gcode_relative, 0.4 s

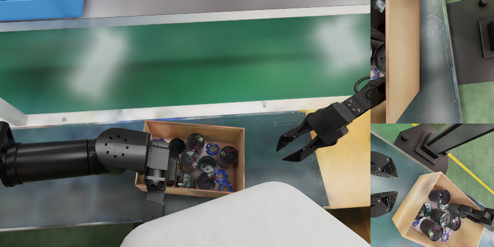R 311 -254 195, -26 54 -80, 91 42 0, 23. L 283 81 74, 0 0 -100, 16 99 0, 59. Camera 148 28 861, 38 -2 -93, -7 -100 0

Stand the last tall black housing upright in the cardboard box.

T1 G91 G1 X0.0 Y0.0 Z0.0 A0.0 B0.0 C0.0 S22.0
T2 G91 G1 X0.6 Y0.0 Z-1.2 A0.0 B-0.1 C-0.1 S74.0
